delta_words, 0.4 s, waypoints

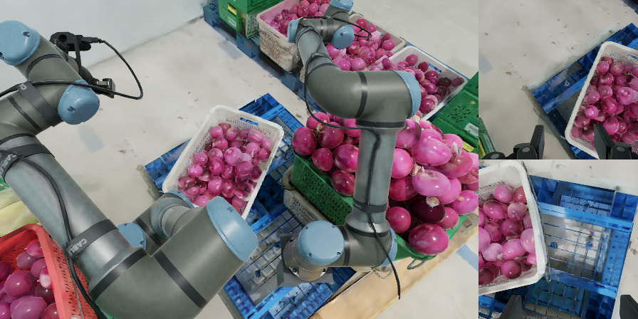R 274 867 978, -28 96 6, 60 13 79, 88. L -395 586 554, 0 89 46, 100 -1 2, 50. Camera 1496, -1 87 50, 100 1 0

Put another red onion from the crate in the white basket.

R right 109 up 5 near 35 tipnear 7 cw 11 tipleft 1 open 1 L right 0 close 1
